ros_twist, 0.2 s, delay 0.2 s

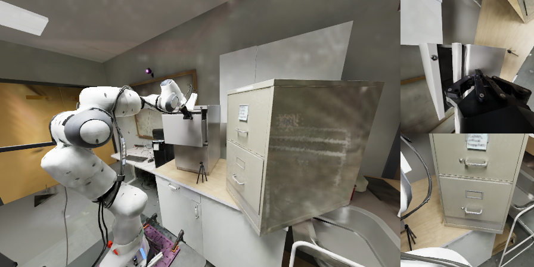R 576 30 590, 75 10 -66, -64 -13 -75, 0. Camera -182 -539 686, 82 53 -23, 53 -84 -4

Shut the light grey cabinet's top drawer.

twist: {linear: {x: 0.126, y: 0.017, z: 0.002}, angular: {x: 0.01, y: -0.06, z: 0.00}}
gripper: {position: 0.000}
